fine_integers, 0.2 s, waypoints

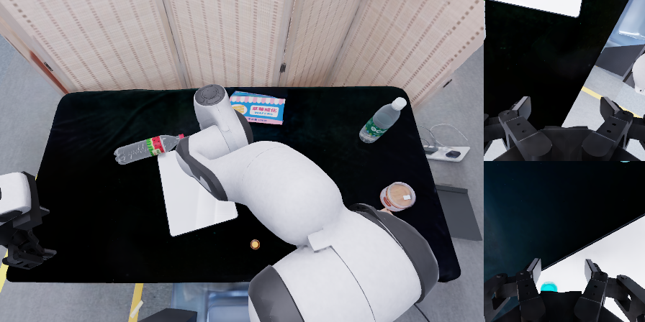R 603 95 58, 1 -1 -100, -99 17 -1, 56. L 284 409 308, -3 -2 -100, -86 -51 3, 85. Camera 245 -6 859, 39 4 -92, 8 -100 -1
60275,9498,5787,20205,-24033,248,5614,28383,40915,30806,27077,-15405,-239,8493

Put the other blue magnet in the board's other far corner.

55949,4620,6391,18720,-25178,38,5593,28381,40908,30810,27087,-15383,-227,8495
